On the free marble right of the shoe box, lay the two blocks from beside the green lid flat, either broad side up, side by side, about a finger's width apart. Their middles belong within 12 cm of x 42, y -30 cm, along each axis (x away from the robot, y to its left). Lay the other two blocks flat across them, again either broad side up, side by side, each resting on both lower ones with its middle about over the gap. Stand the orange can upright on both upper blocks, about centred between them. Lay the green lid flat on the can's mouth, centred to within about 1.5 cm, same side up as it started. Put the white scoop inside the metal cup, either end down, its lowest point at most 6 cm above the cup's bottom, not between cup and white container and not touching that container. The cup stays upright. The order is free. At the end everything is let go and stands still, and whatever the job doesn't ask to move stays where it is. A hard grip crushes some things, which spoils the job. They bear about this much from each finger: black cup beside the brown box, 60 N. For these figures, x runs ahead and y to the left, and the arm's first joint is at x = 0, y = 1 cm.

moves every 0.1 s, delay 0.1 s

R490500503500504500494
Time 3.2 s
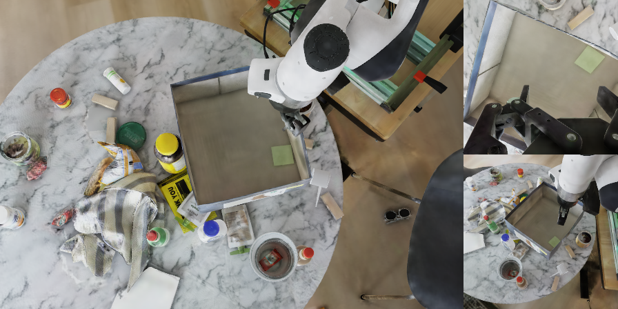C574 R524733341487599510562516423088e594636433

R479500506500508500494
R460501512499512499487
R449501516498515499492
R442501518497513499488
R442502517498511499494
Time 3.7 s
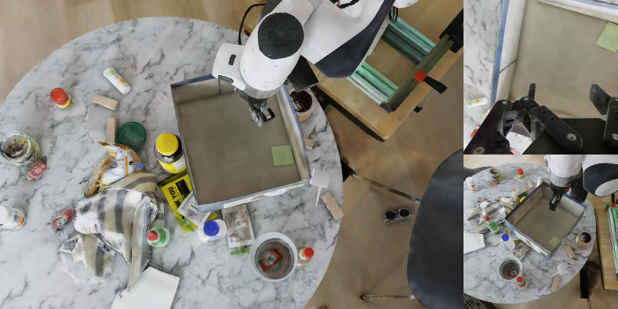C574 R507734347490599510545513412073e589636429

R442502517498510499490
R441502518498510499494
R442504518497512499488
R443507517497515499492
R443513516497516499485
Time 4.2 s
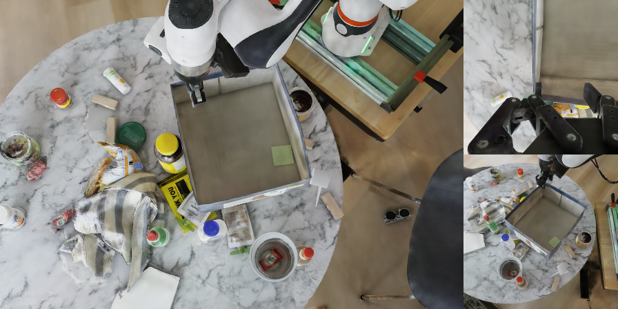C574 R476736357493600507525508403056e574637421

R444517515497515498491
R446523513497513498493
R446526513498511499500
R449532512498510500500
R452534512498510500500
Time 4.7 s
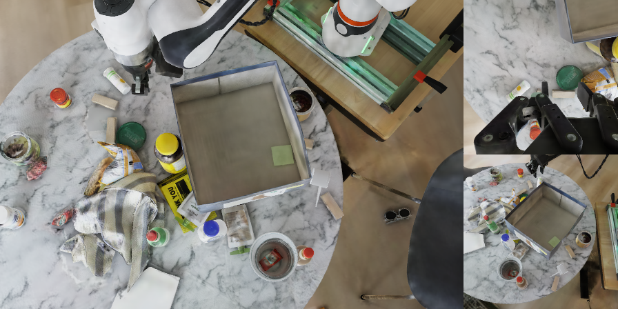C574 R447748365497600504500504400044e553645412

R455538511498510499500
R456541510499510499500
R456543509499509499500
R457543509499509500500
R459540509499509500500
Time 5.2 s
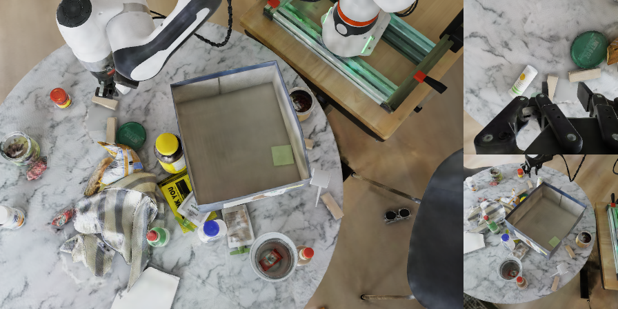C574 R425770371499600502481502402044e532660406

R460539508499508499500
R468534506499507499500
R476529505499507499500
R489519501499505500500
R497513499499503500500
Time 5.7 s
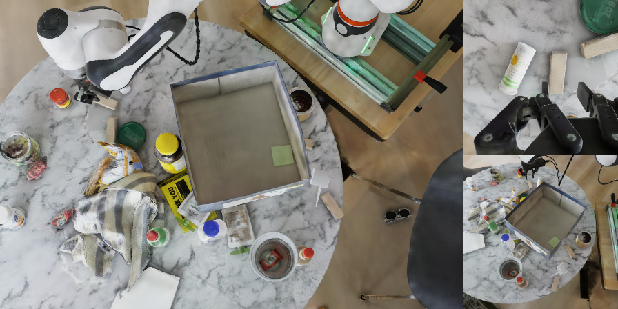C574 R409789375500600501468501405044e518679404

R500506499
hold
hold
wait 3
R501509500
R502519501
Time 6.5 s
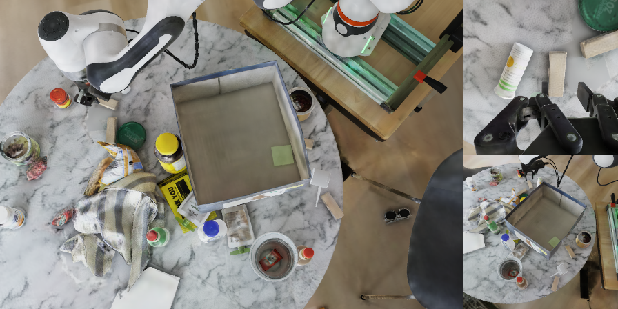C574 R408792375500600500466500406044e517682404

R501527501
R500527500
R500518499
R499512499
R499506500500499500460
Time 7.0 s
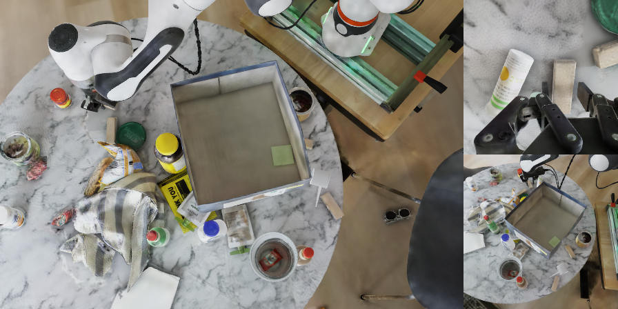C574 R409803375500600500466500406044e515686403

R499504500500499500460
R499501500500500500460
R499500500500500500470
R500500500500500500475
R500501500500500500475
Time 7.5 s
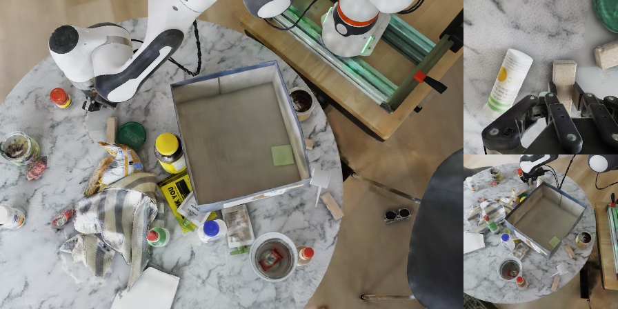C574 R409804375500600500466500406026e515687403

R500500500500500500475
hold
R500489500
R501478501
R509464503499491497490
R516459506498481494490
R522468513498477494490
R524479518498475497490
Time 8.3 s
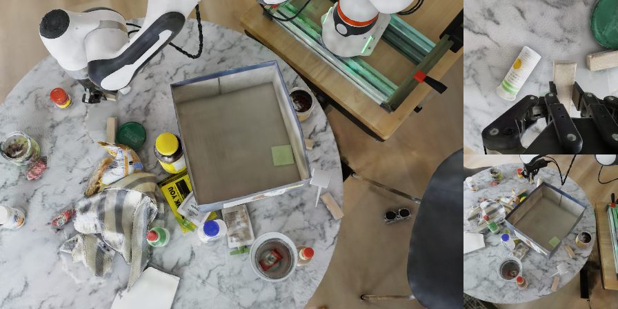C574 R413790377505600499484500401026e518678406

R535491526499475500490
R541493533499476502490
R547496539499478503490
R546500539498480503490
R545505538499478503490
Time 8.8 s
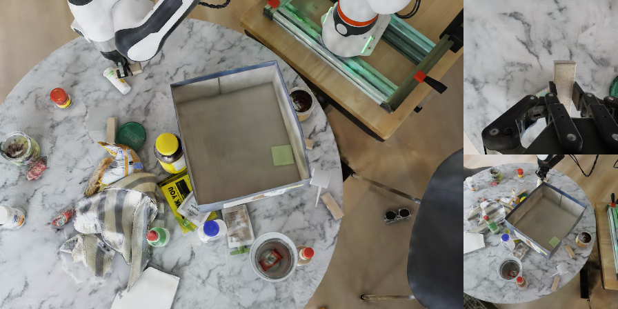C574 R431785393505600500529498404026e529660415

R542506537499476503490
R536510531499477503490
R530514525499478502490
R521519517500482502490
R515521513500486501490
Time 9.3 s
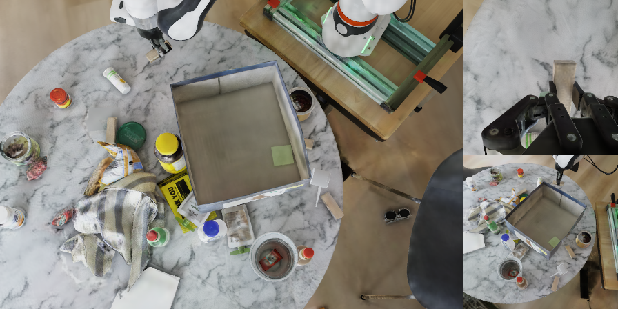C574 R450791410501600500568499426026e539650423

R508517507500491501490
R502514503500494501490
R499506499500497501490
R500502499
hold
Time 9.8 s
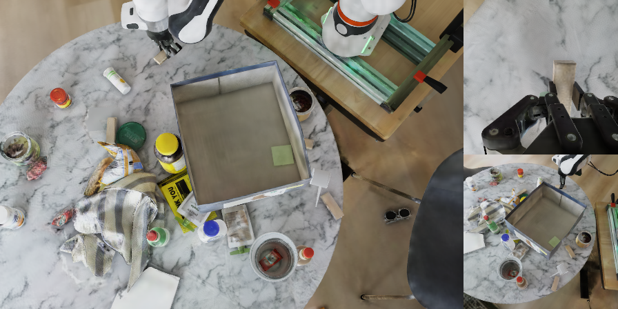C574 R452797412500600500575500434026e537652424

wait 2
R500508501
R500517501
R499520501
R497516501
R497506501
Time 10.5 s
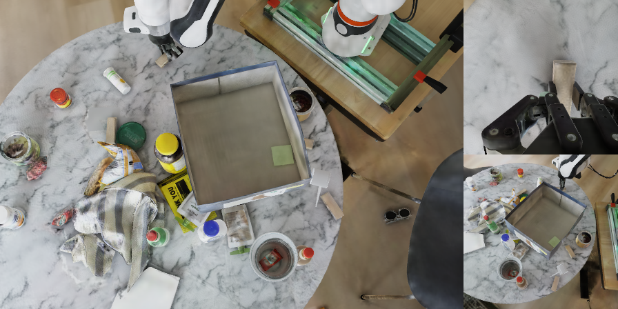C574 R452803412500600499575500433026e534654424

R499503501
R500502501501500500514
R499502501501500500508
R499502501500500500508
hold
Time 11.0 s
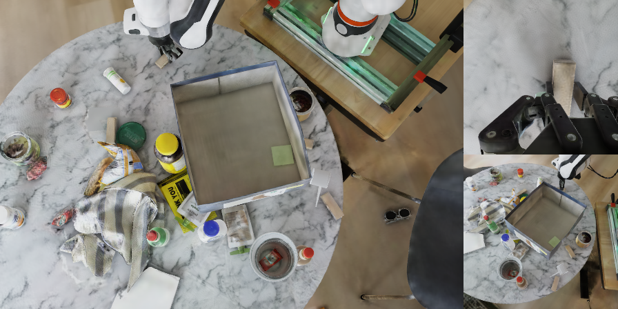C574 R452804412500600500575500433034e533655424

hold
hold
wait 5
R499488498500499500505
R498477497501499500505
R489467483501493499500
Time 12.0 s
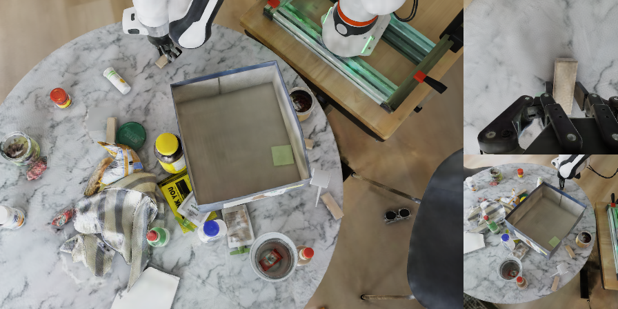C574 R451802412500600500575500434037e533655423

R480468470502487499500
R470475459501483498500
R467479459502482498500
R464483459502484499500
R464485457502486499500
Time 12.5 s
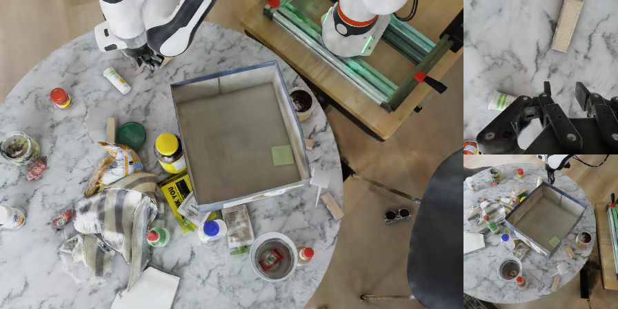C574 R438787393501600501590500457039e533656419

R465490455501487499500
R463492456501487499500
R465499458502485500500
R467504459502483499500
R475511470502484499500
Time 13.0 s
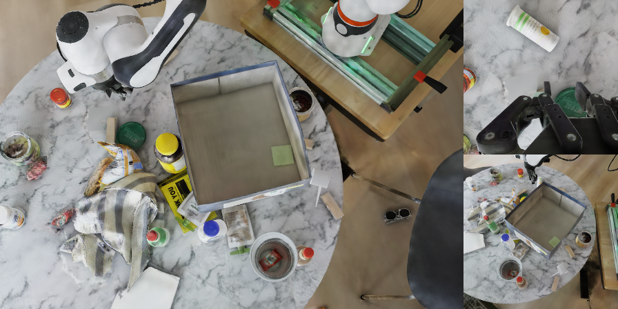C574 R421784369500600503599500483039e522669411

R480514481502487499500
R490514494502491500500
R497512499501494500500
R500505503
R499500502
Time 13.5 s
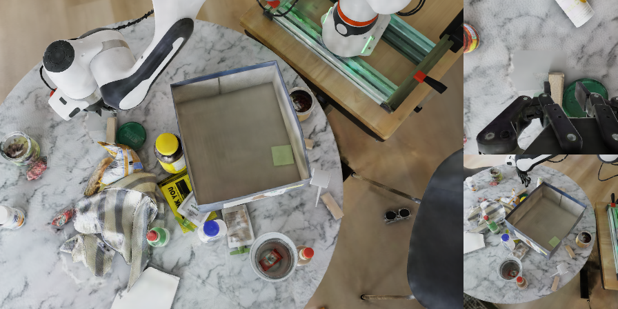C574 R415791361501600505600499502039e516681407

R499499501
hold
R500499502
hold
hold
hold
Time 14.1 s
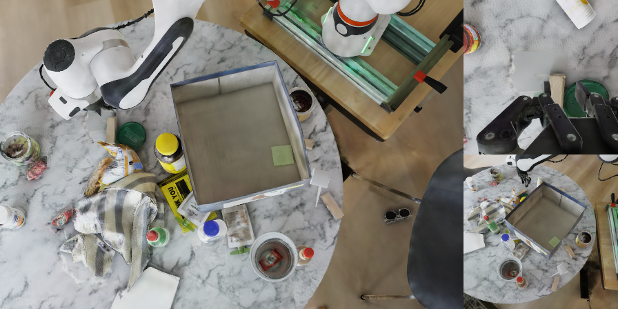C574 R415791362500600505600499502039e515682407

hold
R500510499
R499520497
R498529497
R497529499
R497519501
R497513501
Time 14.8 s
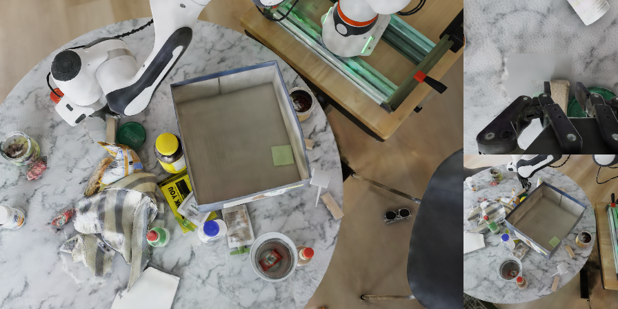C574 R415802361501600505600499502039e513687406

R498507500500499501462
R499505500500499501462
R499502500500500501466
R499500500500500500475
R499500500500500500475
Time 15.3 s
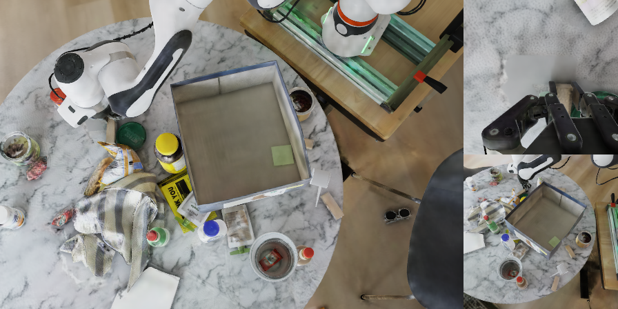C574 R415804361500600505600500503026e513687407

R499500500500500500475
R500488503
R501475505500502500490
R508467525499511500490
R515469544498519500490
R529480555498521500490
R540486549498521500490
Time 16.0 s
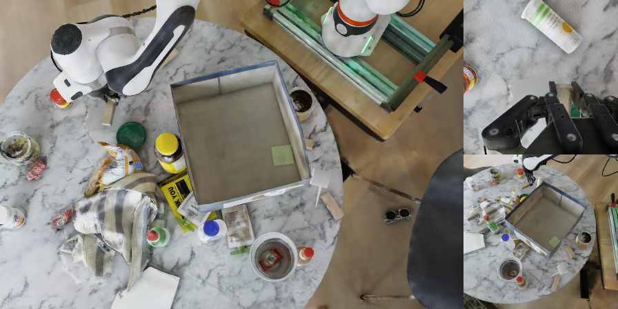C574 R418792375501600504599499483026e519675412

R552491539500517500490
R554493537500514500490
R555496536500515500490
R555498536500516500490
R554503534500515500490
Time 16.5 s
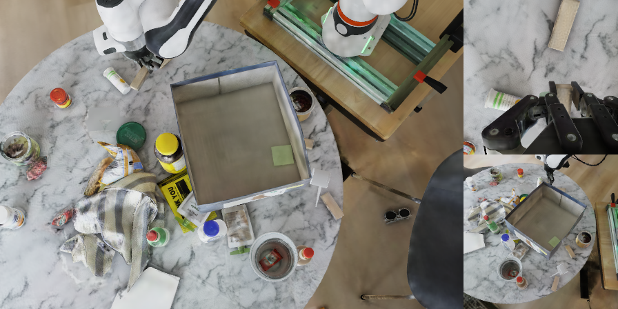C574 R447788399504600503587498450026e536653420

R552507533500515500490
R541514527501512501490
R531518521501508501490
R515518509501505501490
R504516504501503501490
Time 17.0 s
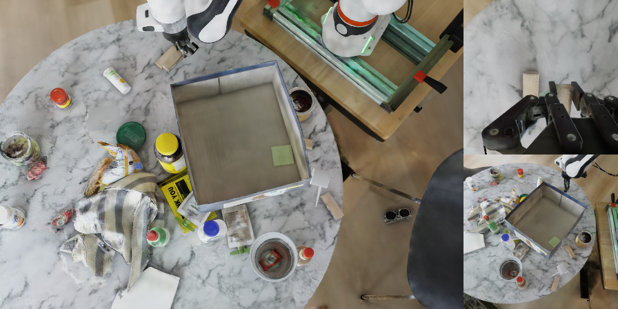C574 R467794412504600503575499434026e545646423

R497509500
R498504500
R499499501
hold
hold
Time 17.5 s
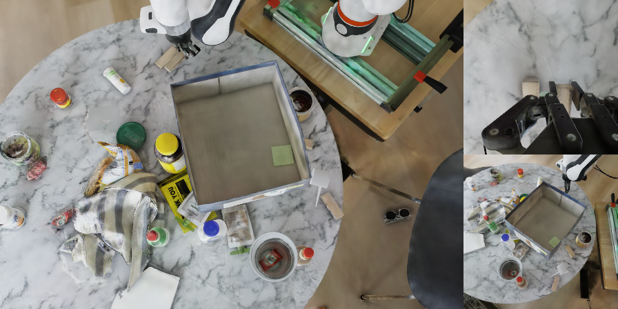C574 R466797412504600504575500434026e543648423

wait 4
R500508499
R499516499
R498519499
R497516499
R498507499
R499504499
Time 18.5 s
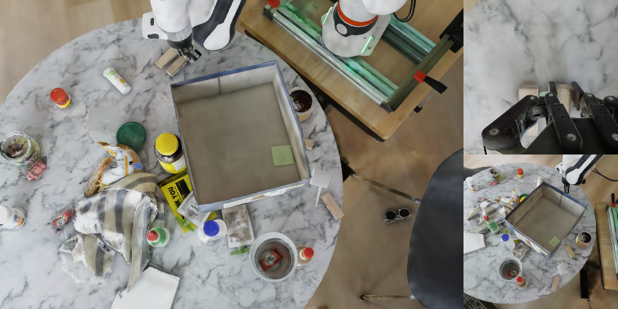C574 R466803411504600504575500434026e539650422

R498503500500500500514
R498503500500500500508
R498502500500500500508
hold
hold
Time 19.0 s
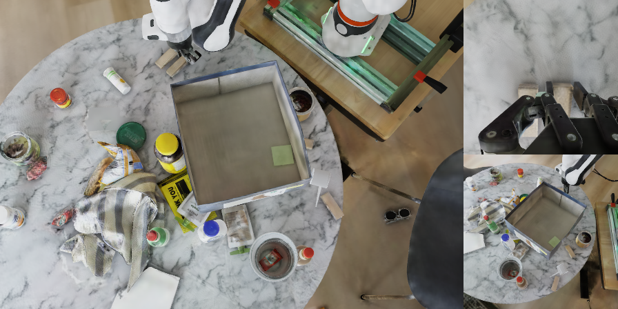C574 R466804411504600504575500434033e539650422

hold
R500488499
R501475498
R509455491504504498500
R517446485508507496500
R520442480511508495500
R520442482512508495500
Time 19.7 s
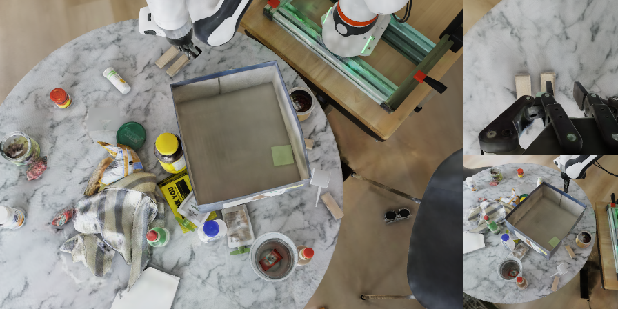C574 R470785407507599511570503429034e551644421

R519443484512508495500
R520443481512508495500
R523444479512509494500
R524446478513509494500
R529451475513509494505
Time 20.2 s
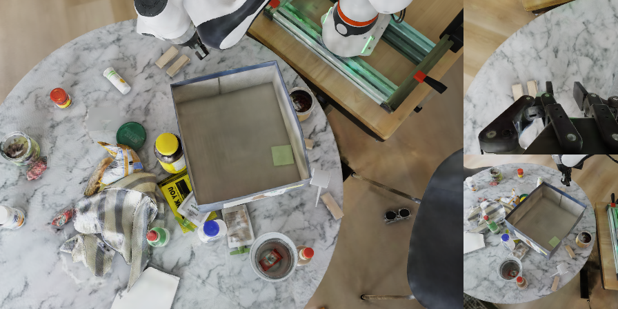C574 R481756397519593531559514420034e567638420

R534454472513509494505
R541462469509506499509
R543468466505504503506
R550478467503502506500
R552484467503501505500
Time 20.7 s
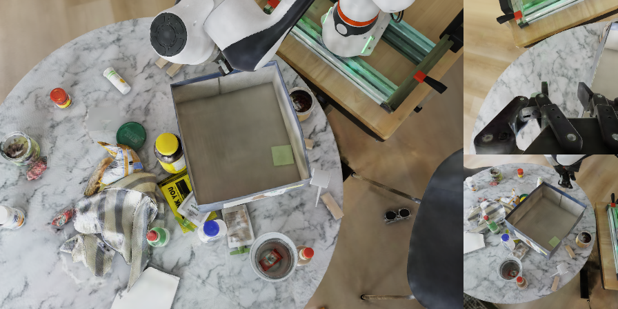C574 R503734380523587544549529418045e576637419

R553492465503501505500
R553495465503502505500
R553498466502502505500
R553500466502501505500
R552509467503501505500
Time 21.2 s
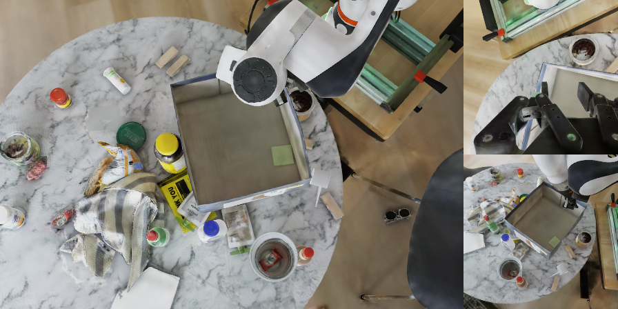C574 R530731361515586548543538418045e587636421

R551516468504502506500
R543530473497506509500
R536538476490510513500
R527549487485513516500
R523555491483514517500
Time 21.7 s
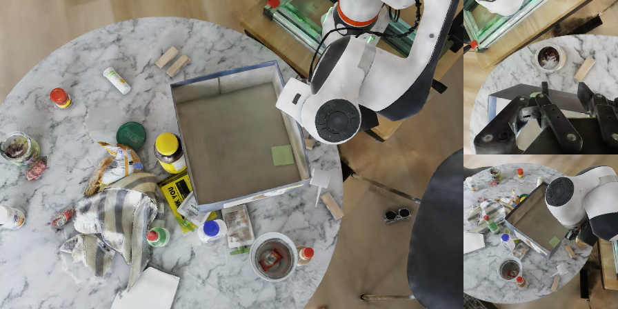C574 R550744348504591541527539412045e592636421

R514563496483514516500
R509565499484513515500
R507563498486511513500
R506560498488509512500
R502548498490509511500
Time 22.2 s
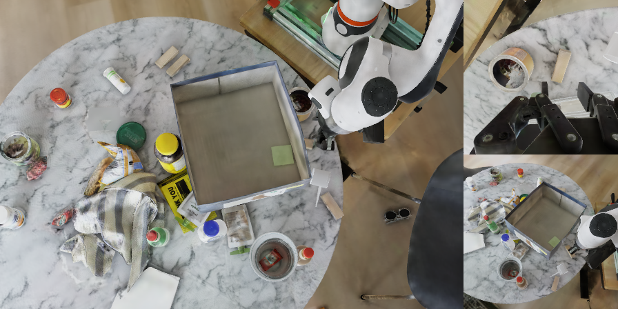C574 R557778346483598513495513401045e598637422

R499538498490508510500
R496523500493506508500
R496517501496504505500
R496507500498502502500
R499502499
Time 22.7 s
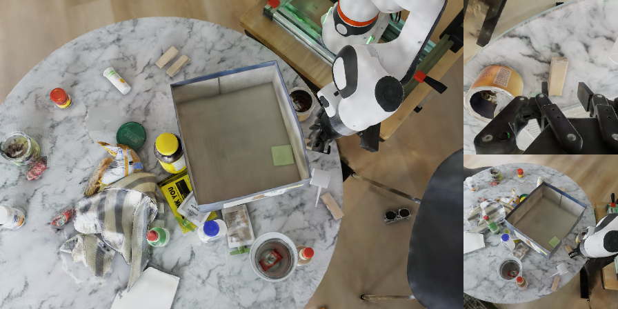C574 R556790346473596505484500401045e592638413

hold
hold
R499500502
hold
hold
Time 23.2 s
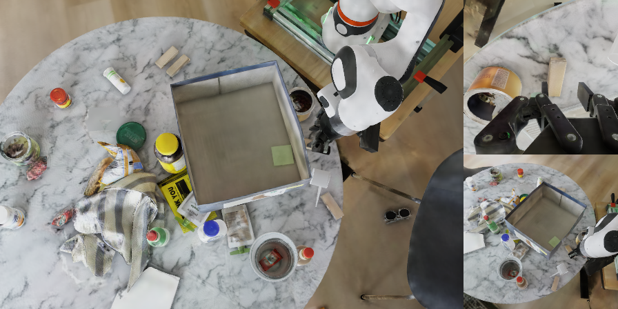C574 R556790346473596504484500401045e592638412

hold
hold
hold
R497510501500501501500
R495521502500503501500
R494528500
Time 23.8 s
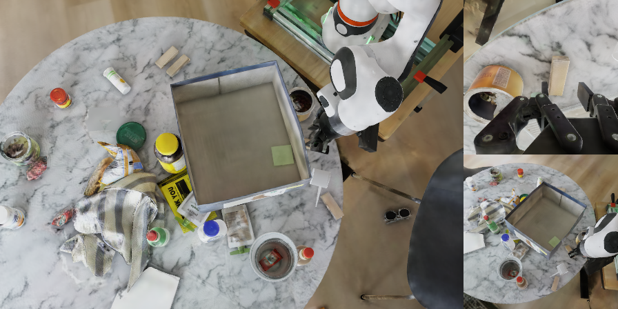C574 R555793347472596505483500401045e588638411

R491527497e401519493
R492522497e435519493
R497516498
R498505497500500501460
R499503499500500500460
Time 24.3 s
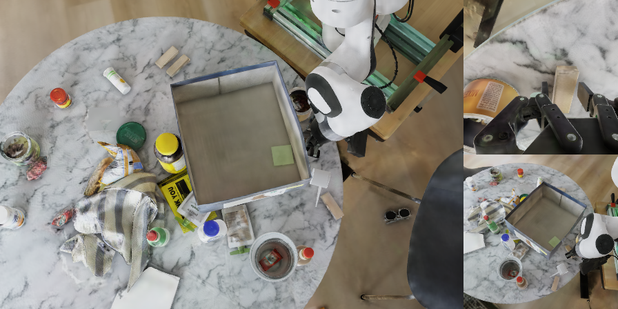C574 R552803347473596505481500402043e556645406

R499503500500500499460
R500501499500500500470
R501501499500500500475
R501501499500500500475
R501501499499500500475
hold
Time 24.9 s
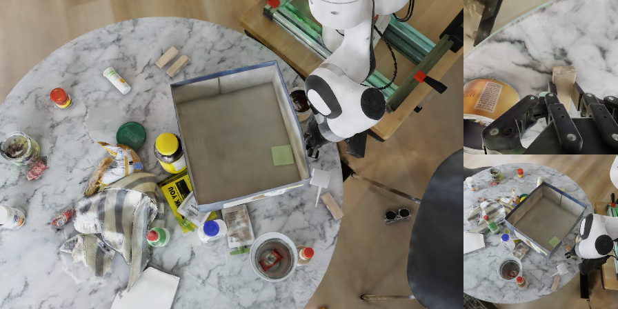C574 R552804347473596505481500402026e556645406

hold
hold
hold
R503489500
R504477499
R506456494501495503490
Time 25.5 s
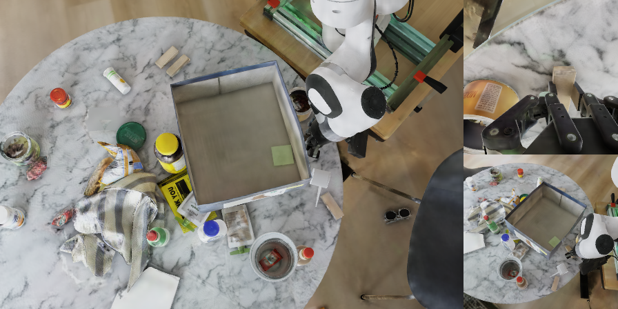C574 R553800346474596505481500402026e565643408

R511446490501491506490
R515434483500487507490e630494548
R517420475498484508490e608501570
R521411472497482507490e582507583
R525413475498483506490e555511580
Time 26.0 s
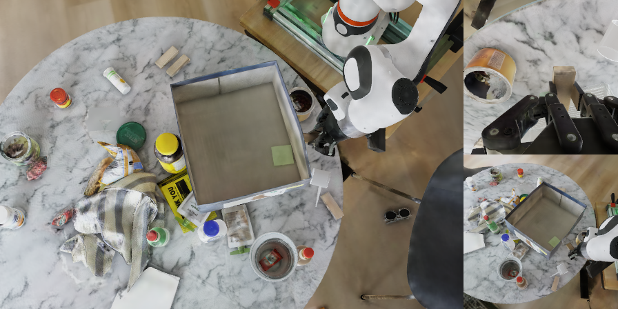C574 R557775339462593501500501400026e603639423

R518422484499484506490e533514569
R506436492501485506490
R490450503502482504490
R485452510503479502490
R477465521505476496490
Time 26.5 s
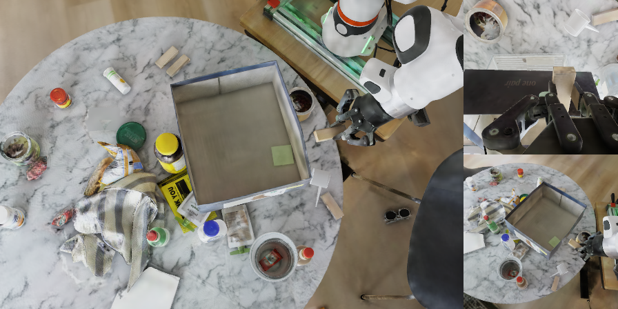C574 R560744335456589489529503404026e615644451

R475477526507475491490
R466489531508475488490
R462491535507475489490
R458495541507476490490
R457497542507476491490
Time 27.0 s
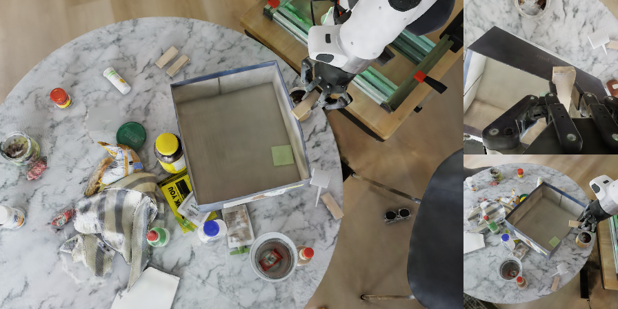C574 R543735351477596486569506428026e606648467

R456497541507476491490
R455497541507476490490
R454497541506477489490
R454497540505477488490
R456496540504477487490
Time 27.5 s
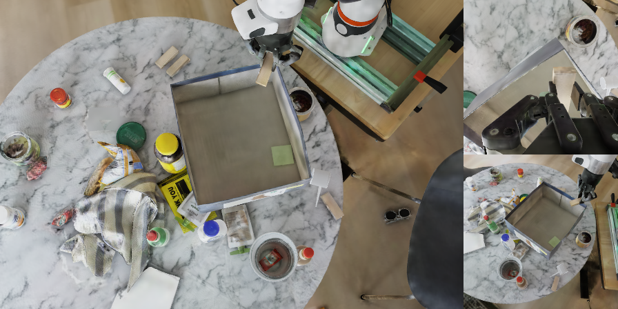C574 R520734373500600494594498466026e596646468

R455496540503477486490
R454496540502478486490
R454497540503478486490
R456499538503477485490
R455502537503477485490
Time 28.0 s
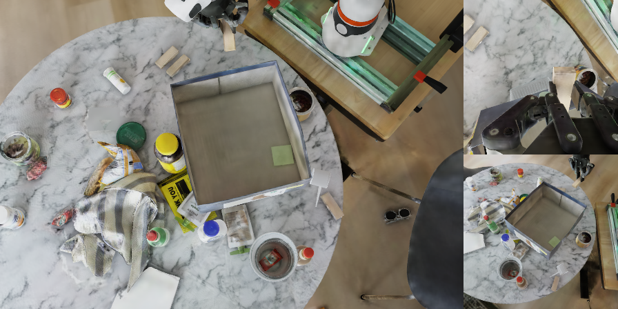C574 R495734397528596508595471510026e576641449

R456510533502477484490
R462514527502479485490
R475511514502486491490
R474520513495488498490
R470529518487487501490
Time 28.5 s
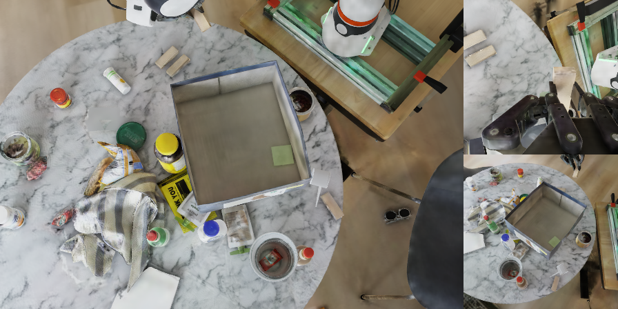C574 R477741408540589523579454539026e560642412

R467546522482489504490
R472557508482490506490
R479561495483491508490
R481558498483492508490
R482556499485493507490
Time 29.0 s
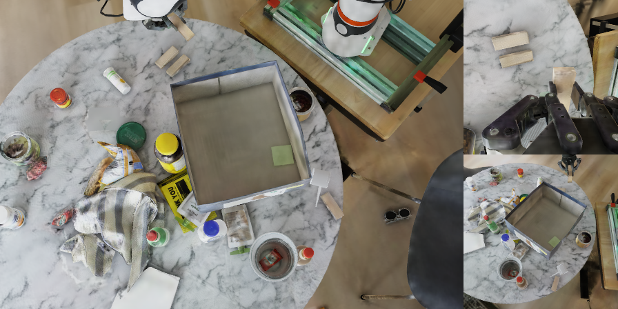C574 R465766415530595503574475563026e551647405

R482556498487494506490
R486546496488494505490
R489536496488495505490
R493520497491496504490
R496514497494497503490
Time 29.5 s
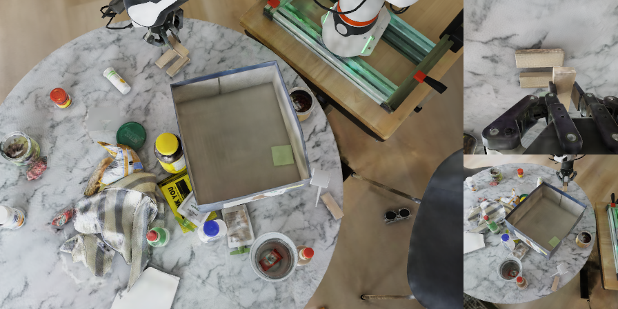C574 R459790414522596485568496574026e539656403

R498506496497499502490e497498511
R498502497e499496511
R499497501
R500497499
R501499498
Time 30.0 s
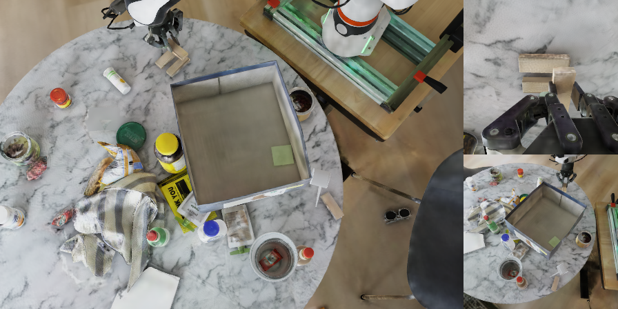C574 R458793414521596482567500575026e536656407

hold
hold
hold
hold
hold
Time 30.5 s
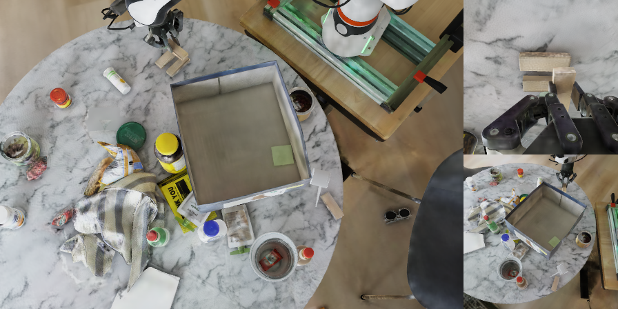C574 R458792414521596481567500575026e536656407

hold
R500508500
R501517500
R500520500
R499516500e491505509
R498506499e495499515
R499502502
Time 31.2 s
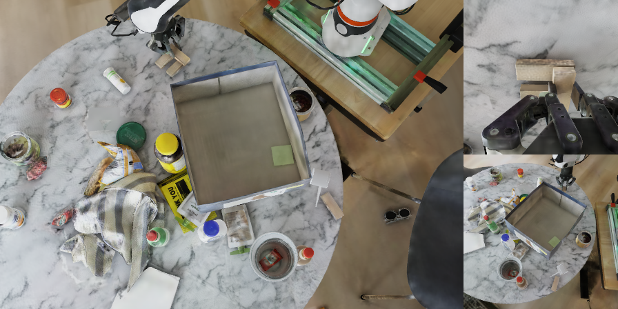C574 R459799414521596482566500575026e534658407

R500501501500500500514
R501503497501499500508
R500502499501500500508e499499507
Re499499508
R500499502
